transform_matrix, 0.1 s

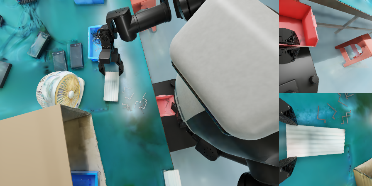R 322 -272 26, 15 47 -87, 97 -25 3, 73. L 4 -47 -82, 18 -73 -65, -91 12 -39, 3. Camera 237 34 872, -5 -20 -98, -97 23 0
right matrix: 0.204 0.967 0.153 0.322 0.843 -0.254 0.474 -0.272 0.497 0.033 -0.867 0.026; gripper: 0.073
left matrix: -0.363 -0.914 0.181 0.004 -0.668 0.120 -0.734 -0.047 0.649 -0.388 -0.654 -0.082; gripper: 0.003

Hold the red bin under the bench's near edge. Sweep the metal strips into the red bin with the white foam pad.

right matrix: 0.203 0.967 0.154 0.325 0.845 -0.252 0.472 -0.272 0.495 0.034 -0.868 0.020; gripper: 0.050
left matrix: -0.355 -0.915 0.189 0.011 -0.673 0.110 -0.732 -0.065 0.649 -0.387 -0.655 -0.082; gripper: 0.000
